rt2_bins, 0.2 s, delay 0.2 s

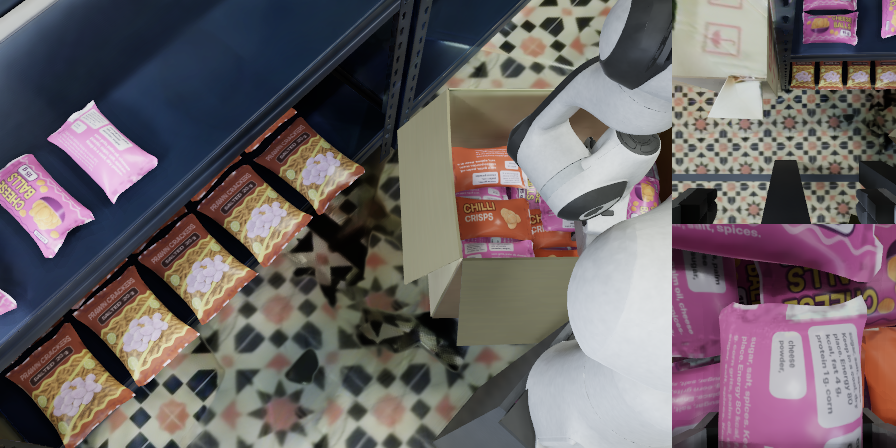R 144 -657 194, -3 2 -100, -65 76 3, 60. L 329 272 868, 0 1 -100, 0 -100 -1, 78. Camera 139 -9 1316, 26 -28 -93, -73 -69 0

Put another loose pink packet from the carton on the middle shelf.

0 131 129 147 128 128 128 64 128 128 128 128 128 128 0
